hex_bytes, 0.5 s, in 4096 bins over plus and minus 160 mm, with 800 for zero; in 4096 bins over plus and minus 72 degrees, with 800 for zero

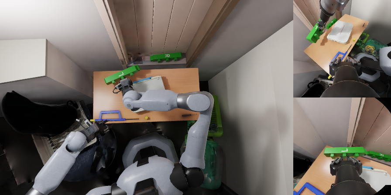R -160 1240 295, -26 77 58, 91 0 41, 18. L -232 1226 7, 40 86 30, 60 0 -80, 33. Camera 1363, 0 99 14, 100 0 0

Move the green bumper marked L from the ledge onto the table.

68044EA8383F8027BAFFF800800800800800800A12
